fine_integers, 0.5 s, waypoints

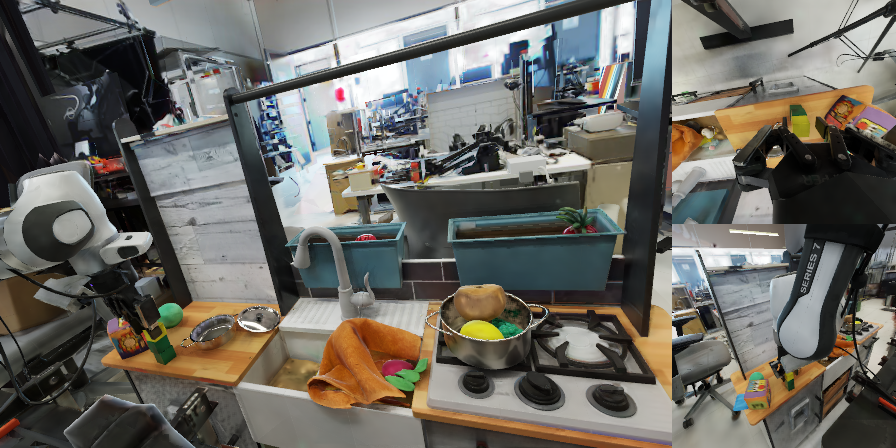R 536 248 195, 10 0 -99, 11 99 1, 55. Camera 188 -407 537, 85 42 -31, 38 -90 -20
53628,24763,19467,1685,30321,12,5513

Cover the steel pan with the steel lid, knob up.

53436,24299,22889,1695,30304,50,5503
